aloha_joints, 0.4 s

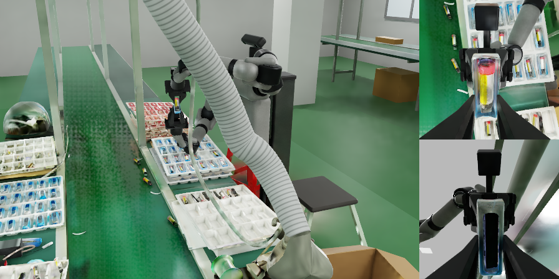R joints -9 22 -56 -98 78 -64 -70, 370 30 377, 6 35 93, 98 -17 0, 24. L joints -71 64 -47 -127 36 38 -72, 374 53 415, -9 -52 -85, -99 17 0, 21. Camera 819 1706 864, -32 -88 -34, -94 34 0
[-1.245, 1.119, -0.812, -2.208, 0.635, 0.671, -1.261, 0.23, -0.151, 0.391, -0.971, -1.715, 1.365, -1.113, -1.221, 0.26]

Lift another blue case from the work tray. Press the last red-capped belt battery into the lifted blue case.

[-1.242, 1.104, -0.821, -2.209, 0.629, 0.673, -1.257, 0.00, -0.151, 0.391, -0.971, -1.715, 1.365, -1.113, -1.221, 0.00]
